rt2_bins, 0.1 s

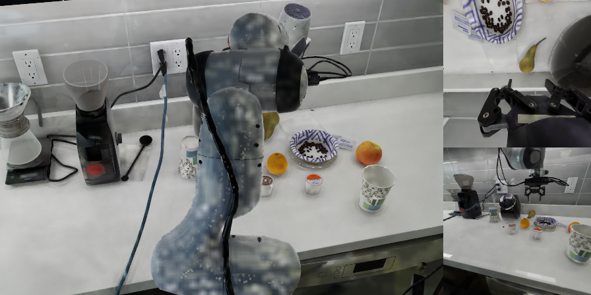R 753 -174 151, 33 5 -94, -17 99 -1, 88. Camera -456 9 962, 76 0 -65, 0 -100 0

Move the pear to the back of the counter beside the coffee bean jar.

0 127 128 128 128 128 128 0
